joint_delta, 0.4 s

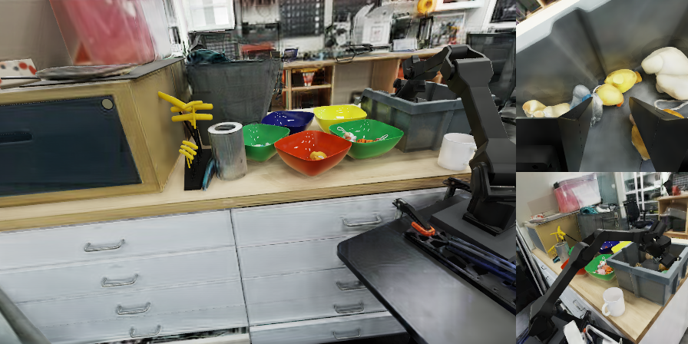R joints -34 145 124 -29 -8 12, 544 -338 58, 60 -25 -76, -61 -76 -23, 44. Camera -187 571 393, 82 -32 -48, -40 -91 -8

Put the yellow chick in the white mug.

R503551561490504500501
